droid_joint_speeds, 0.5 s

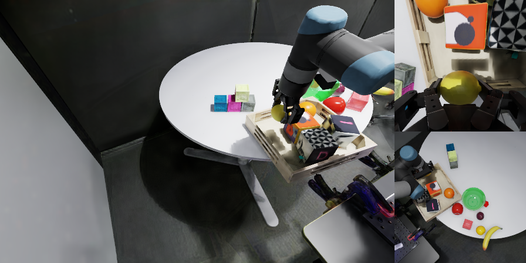R joints -178 -79 131 -151 -93 107, 460 134 129, 16 -4 -99, -95 26 -16, 56. Camera 126 542 548, 66 -23 -71, -41 -91 -8

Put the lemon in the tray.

[0.02, 0.54, 0.05, -0.58, 0.00, 0.02, 0.80]
